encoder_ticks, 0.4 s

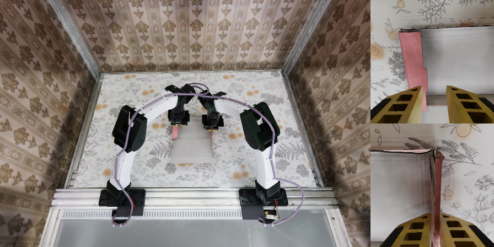R joints 31 120 85 -55 -1 30, 334 -103 22, 0 1 -100, 0 -100 -1, 5. L joints -36 123 101 -66 0 -35, 338 56 65, 1 -1 -100, -2 -100 1, 22. Camera -169 0 946, 50 3 -86, 0 -100 -3
2402,3410,3018,1425,2041,2394,5,1634,3448,3198,1292,2048,1646,22

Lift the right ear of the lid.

2400,3406,3013,1426,2041,2395,1,1640,3436,3188,1282,2044,1661,22
